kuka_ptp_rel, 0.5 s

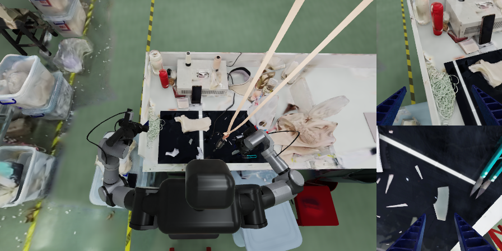R joints -22 -65 23 -108 -69 86 6, 292 -314 30, -1 5 -100, -89 -45 -1, 46. L joints -14 47 29 -131 59 87 83, 439 323 280, 78 -21 -59, -25 -97 1, 103. Camera 65 49 1215, 34 -2 -94, -1 -100 1

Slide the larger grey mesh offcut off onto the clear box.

R: PTP_REL {A1 0.30, A2 0.43, A3 0.36, A4 0.93, A5 0.57, A6 -0.74, A7 -0.77}
R: GRIP(46.0)
